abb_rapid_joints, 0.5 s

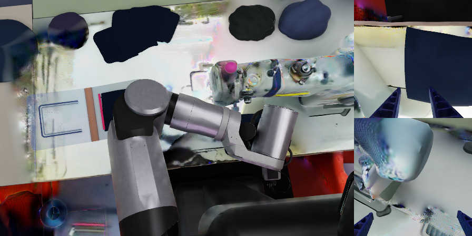R joints 63 -75 -35 -92 18 -50 -11, 246 -512 204, 72 40 -57, 47 -88 -1, 103. L joints -74 25 -83 -118 -126 -75 -23, 195 -75 72, 0 -24 -97, 1 97 -24, 38. Camera 172 181 852, 14 -1 -99, -10 -100 -1
T_ROB_R: MoveAbsJ [62.9,-75.1,-34.7,-92.2,17.6,-50.1,-11.1], vmax, fine, tool0;
T_ROB_R: g_MoveTo 103.4;
T_ROB_L: MoveAbsJ [-73.8,25.2,-82.9,-118.5,-125.5,-74.6,-22.8], vmax, fine, tool0;
T_ROB_L: g_MoveTo 38.0;

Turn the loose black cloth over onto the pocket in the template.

T_ROB_L: MoveAbsJ [-84.0,13.8,-85.7,-103.1,-114.4,-76.0,-20.6], vmax, fine, tool0;
T_ROB_L: g_MoveTo 37.4;
